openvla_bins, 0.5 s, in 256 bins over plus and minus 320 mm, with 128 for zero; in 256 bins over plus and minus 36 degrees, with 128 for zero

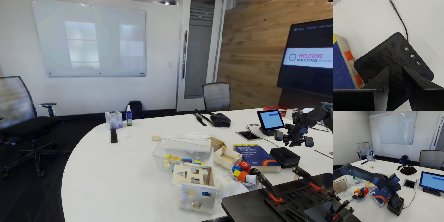R 760 213 1008, 16 68 72, 92 17 -36, 17. Camera 647, 4 -94 -34

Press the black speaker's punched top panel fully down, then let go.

128 133 130 127 128 128 0
